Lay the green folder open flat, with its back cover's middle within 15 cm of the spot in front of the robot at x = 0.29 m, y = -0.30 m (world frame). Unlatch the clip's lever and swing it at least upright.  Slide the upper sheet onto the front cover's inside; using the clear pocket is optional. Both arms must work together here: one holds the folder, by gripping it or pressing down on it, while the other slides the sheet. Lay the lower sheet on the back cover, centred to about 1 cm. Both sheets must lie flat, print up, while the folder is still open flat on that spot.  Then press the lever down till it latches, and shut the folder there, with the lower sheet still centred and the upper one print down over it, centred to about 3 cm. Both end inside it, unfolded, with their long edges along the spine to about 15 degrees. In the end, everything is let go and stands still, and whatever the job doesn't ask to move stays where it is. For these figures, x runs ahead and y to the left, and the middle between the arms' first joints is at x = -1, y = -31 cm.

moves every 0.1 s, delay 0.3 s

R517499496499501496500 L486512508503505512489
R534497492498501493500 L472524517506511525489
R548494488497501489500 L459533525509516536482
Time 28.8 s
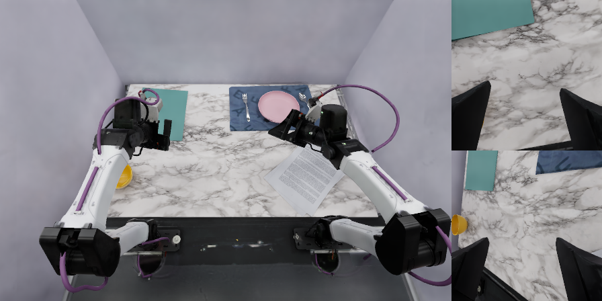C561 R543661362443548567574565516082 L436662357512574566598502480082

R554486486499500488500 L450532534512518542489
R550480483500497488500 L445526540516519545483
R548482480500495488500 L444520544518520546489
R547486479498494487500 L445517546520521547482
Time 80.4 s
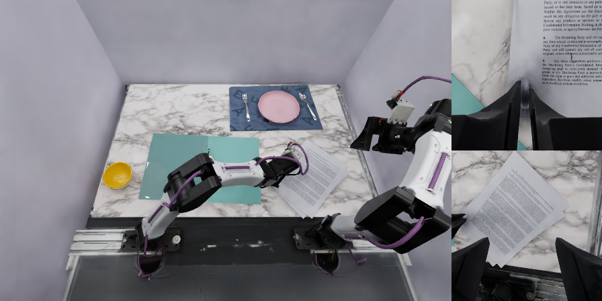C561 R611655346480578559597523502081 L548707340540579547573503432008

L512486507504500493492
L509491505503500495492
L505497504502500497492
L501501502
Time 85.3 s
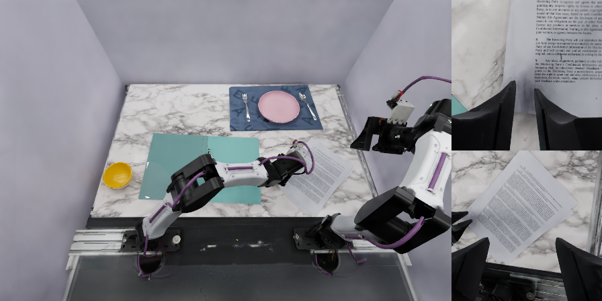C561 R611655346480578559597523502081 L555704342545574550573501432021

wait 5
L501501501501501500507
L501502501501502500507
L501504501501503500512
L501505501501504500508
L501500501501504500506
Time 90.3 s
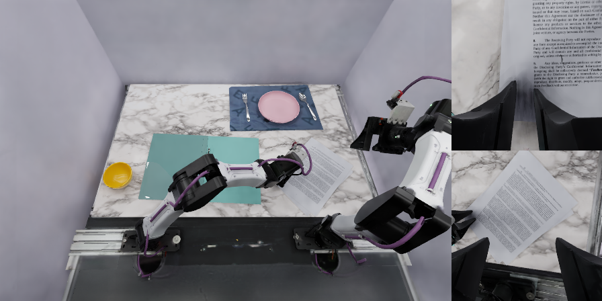C561 R611655346480578559597523502081 L556708342549573548570500429020

L497505500
L497505500
L497505500
L497504500
L497504499
L497504500
L497504499
L497504499
L497504500
L497504500500499501480
L497504499500499501480
L496504499500499502488
L495505499500499502492
L495504499500499502492
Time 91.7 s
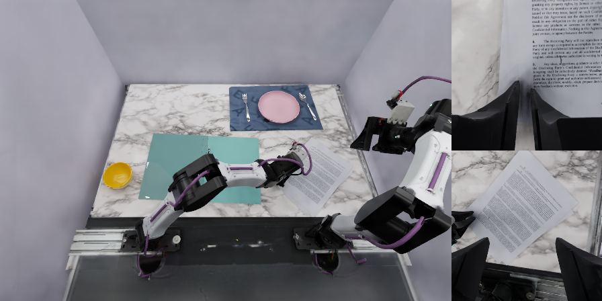C561 R611655346480578559597523502081 L556708342549573548570499429010

L495504499500499502492
L495500499
L495497499
L496493499
L496489499
L496485499
L496482499
L497477500
L497474500
L498474499
L499474499
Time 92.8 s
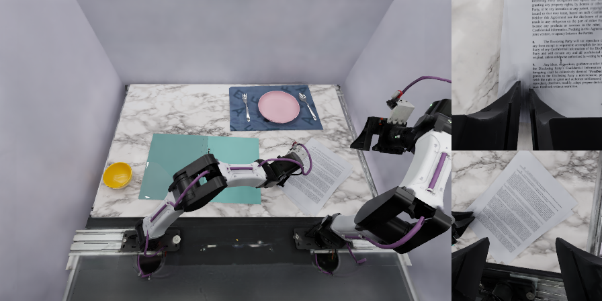C561 R611655346480578559597523502081 L556708343549573548571500429008

L500475499
L501474499
L501474499
L502475499
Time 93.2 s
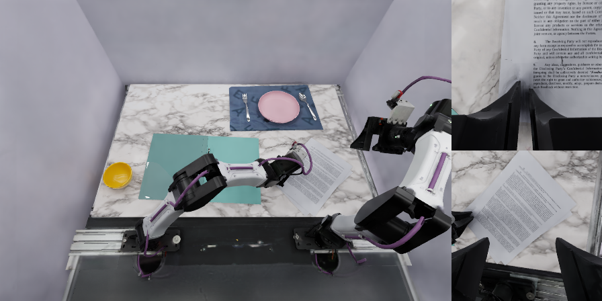C561 R611655346480578559597523502081 L555708343547574548571501429008

L503477500501501497492
L508478502502501495492
L513479504502501493492
L515480505503501492492
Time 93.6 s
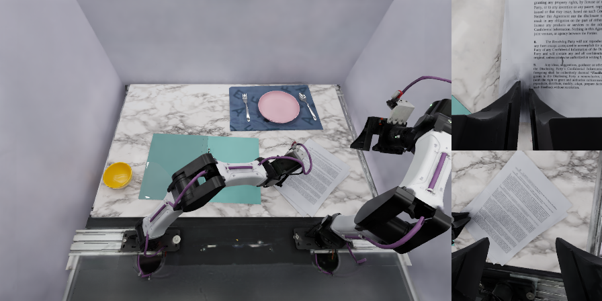C561 R611655346480578559597523502081 L552708342543577547571503430008

L516481505503501491492
L514483504503501492492
L513487504502501493492
L510493502501501495492
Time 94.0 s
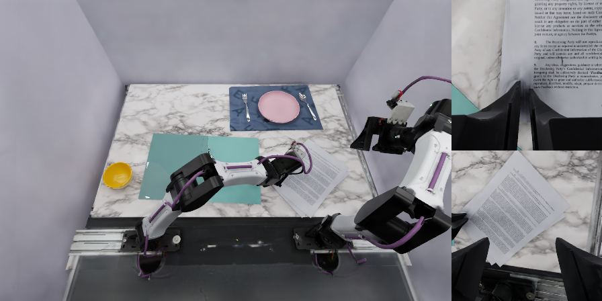C561 R611655346480578559597523502081 L551706341542578547571504430008

L507498501
L503501500
L501503499
L499503499
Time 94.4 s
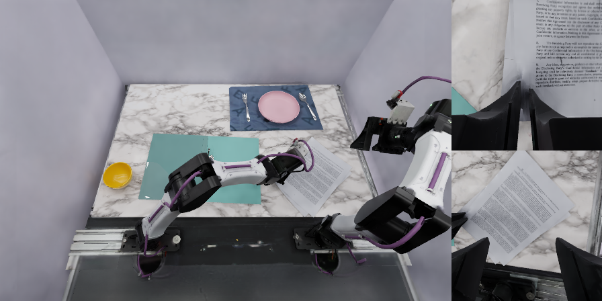C561 R611655346480578559597523502081 L554702342547574548571501430008

L499503499
L499503499
L499503500
L499503500
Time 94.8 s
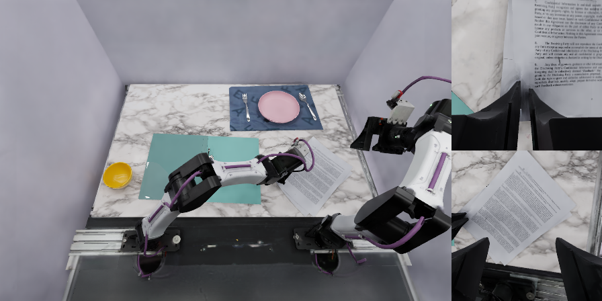C561 R611655346480578559597523502081 L555701342548573548571500429008

L499503500
L498504499
L498504499
L498504499
R493514516495508499490 L498508499
R487527531491516499490 L499512499
R483540545486523499483 L499515499
R487544552485530498489 L499519499
R496545555485535497482 L499523499
R497544555486537495489 L498528499
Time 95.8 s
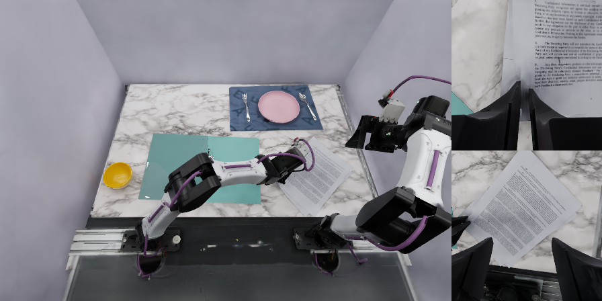C561 R606659350482581555597523498070 L555701342548573548571500429008

R496541555487538494483 L496529498499499503492
R496535559489537493490 L494529497499499504492
R495531561491537493483 L493526496499500504522
R494531558490536493489 L492524496499500504522
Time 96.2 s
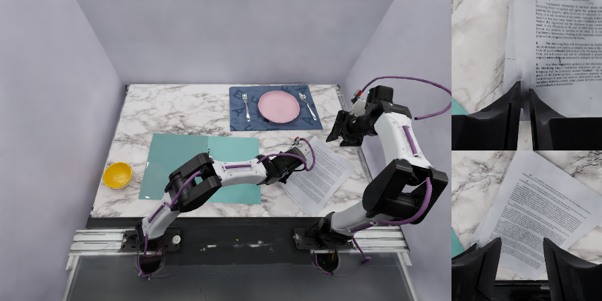C561 R599676363493592539594520471050 L557701343550571549571499429008

R497530545492531494489 L490518497498499505520
R499529531492524494500 L488512497498500505500
R504525514495517495500 L483510500498499505500
R508520509498511495500 L477510502498500505500
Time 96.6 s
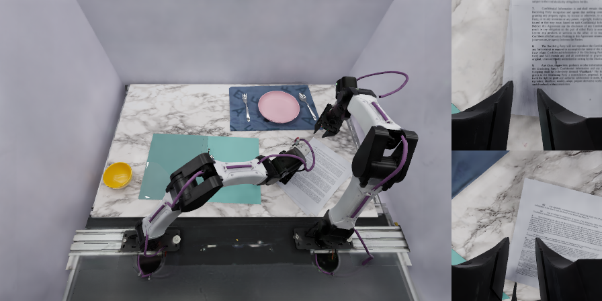C561 R594689382506596526582511443031 L557702343551571549571499429028

R508519508500507495500 L472509504498500505500
R508522510501504495500 L472504505499500503500
R507520507500503496500 L477492506
R507516503499503496500 L480485507
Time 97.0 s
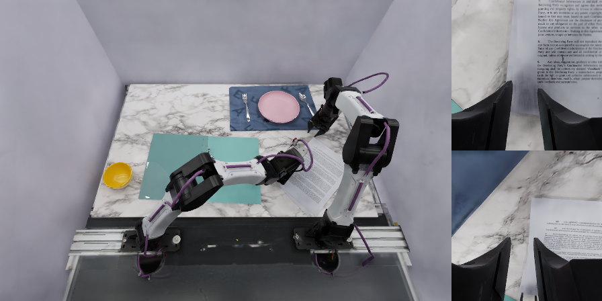C561 R593698387510598519573506432028 L554705344548573548571500430029

R506508501499502496500 L487487505
R506503501500502496500 L493489502
R506503500500502496500 L498491499
R506503500500502496500 L499492497
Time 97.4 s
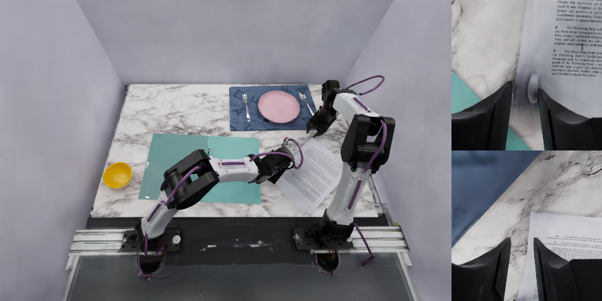C561 R593702389511598519572506431028 L546707346545575548572501430030

R505503499499502497500 L499491497
R504502499 L499491497
R502501500 L499492497
L500493498
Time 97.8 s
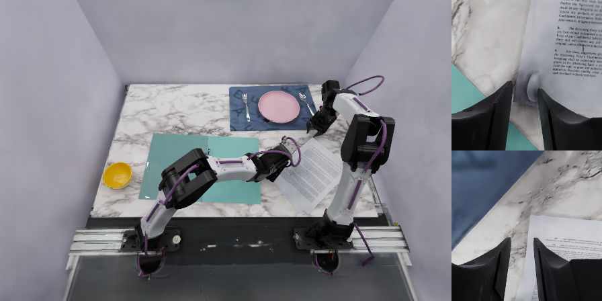C561 R594703390513597520571505430028 L545706347546575548572501430030

L501497499
hold
R499498501 L500503498
R499498500 L500503499
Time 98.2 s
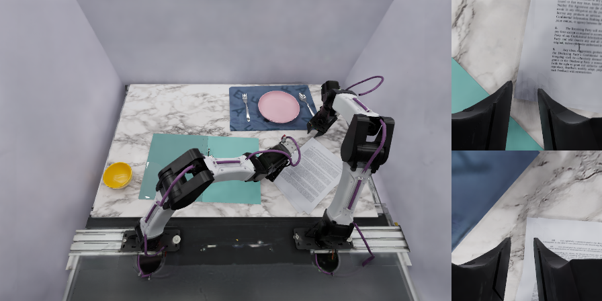C561 R595703389515597519571503429028 L545704347547574548571500430030

R499498501 L500503499
R499498501 L500503499
R499498501 L500503499
R499498501 L500503499
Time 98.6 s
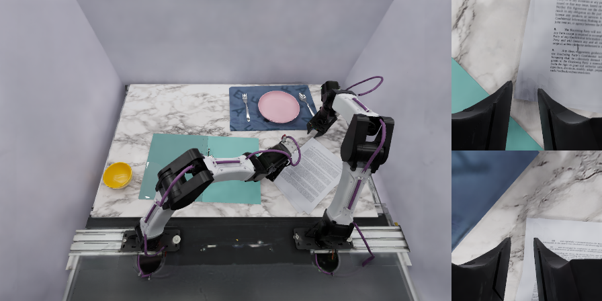C561 R595704389515597518571503429028 L545704347548573548571500430030

L500503499
L500503499
L499503499
L499503500
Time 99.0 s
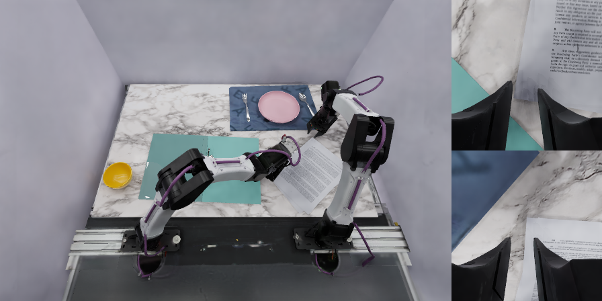C561 R595703389515597518571503429028 L545704347548573548571500430030

L499503500
L499502500
L499502499
R499502501501501500500 L498498501500501501500
R499504501501502500500 L496493503500502501500
R499505502501503500500 L491495510500505501500
R499507502500503500500 L487497515500508501500
R500509503500504500500 L486504516500506500500
R500510503500504499500 L490508513500504499500
R500507504501503499500 L498503507501502498500
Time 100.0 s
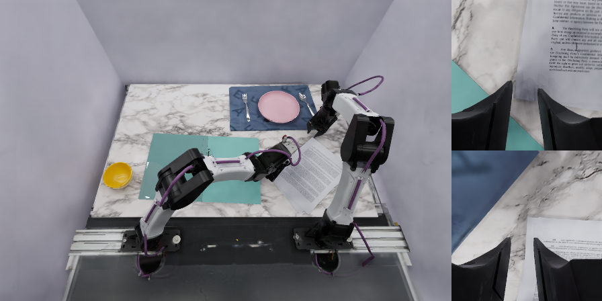C561 R595703390515597518569503428028 L545704347549574547569501427030

R501505505502503499500 L504501503501502497500
R502506506502502499500 L504503503501501497500
R502509505502502498500 L502507503
R502512504 L501510502
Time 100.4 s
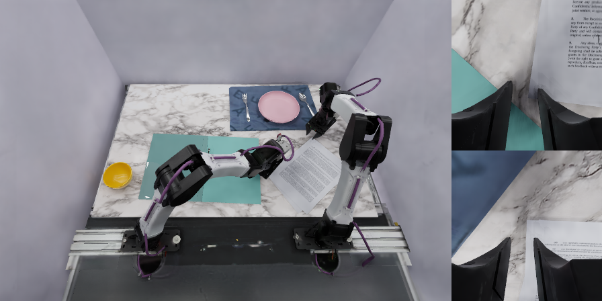C561 R594706389514598516567502426028 L541707350549575544567501425030

R502511503 L501510503
R502512501 L501510503
R502515499 L500509502
R502517497 L499510502
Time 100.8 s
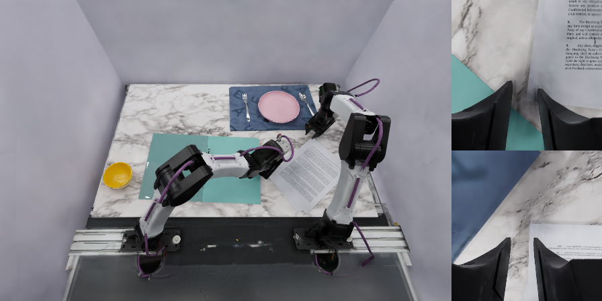C561 R594707391515597517566503425028 L542707350551574545566500425030

R502515496 L498510502
R502512496 L498510501
R502509496 L498509501
R502508496 L498506501
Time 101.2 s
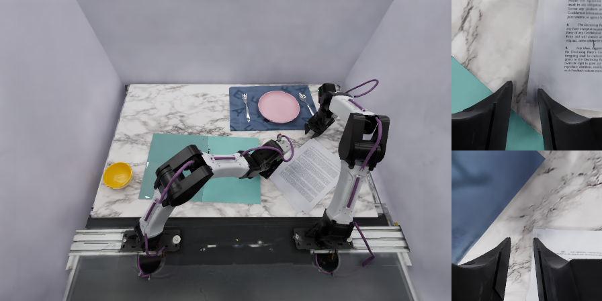C561 R594709392515597519566504425028 L542707351552573545566500425030

R502508496 L498505501
R502507496 L497505501
R502504497 L498505501
R501504497 L498505500
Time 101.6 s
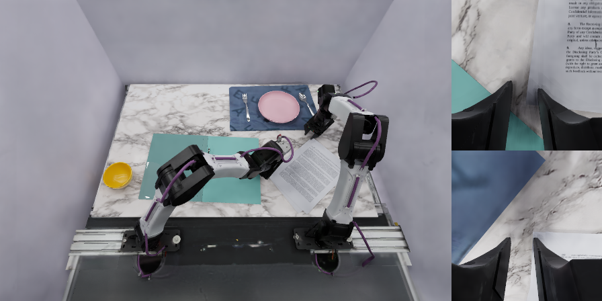C561 R594710392515597519566504425028 L542708351552573545566500425030

R502504497 L497504500
R502504497 L497504499
R501504497 L497504499
R501504497 L497504499
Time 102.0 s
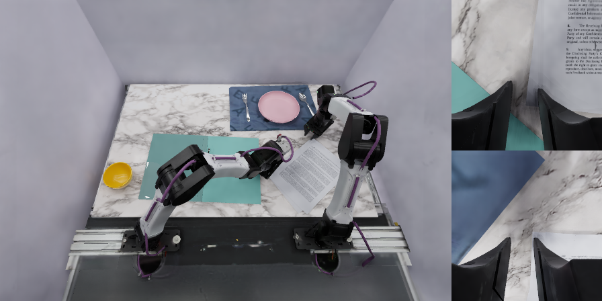C561 R594710391516597519566504425028 L543708351552572545566499425030

R502504497 L497504499
R502504497 L497504499
R502504497 L497504499
R502504497 L497504499
R497504498 L497504499
R493504498 L497504499
R489504499 L497504499
R485504500 L497504499
R481504500 L497504499
R480505501499500504500 L497504499
R480505501499500504500 L497504499
